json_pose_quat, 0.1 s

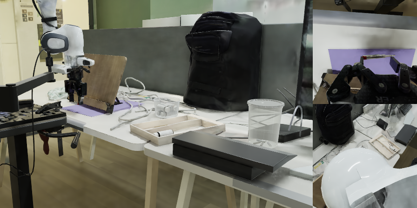R 337 -156 44, -1 1 -100, -3 100 1, 70. Camera -435 -1421 337, 70 68 -21, 70 -72 0
{"arm": {"position": [0.337, -0.156, 0.044], "rotation": [0.003, 0.017, -1.000, -0.006], "gripper": 0.070}}

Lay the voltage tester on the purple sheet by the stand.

{"arm": {"position": [0.341, -0.162, 0.029], "rotation": [0.000, 0.021, -1.000, -0.001], "gripper": 0.030}}
